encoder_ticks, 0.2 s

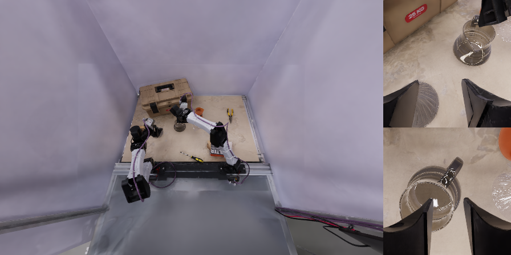R joints 52 132 122 -53 30 45, 376 80 114, 63 1 -78, 0 -100 -2, 39. L joints 15 44 22 1 44 12, 278 261 161, 83 -50 -27, -51 -86 3, 55. Camera -162 16 961, 48 -1 -88, 0 -100 1
2642,3550,3441,1448,2393,2560,39,2216,2545,2298,2063,2547,2188,55

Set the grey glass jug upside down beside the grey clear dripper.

2646,3562,3415,1472,2408,2557,40,2216,2545,2298,2063,2547,2188,55
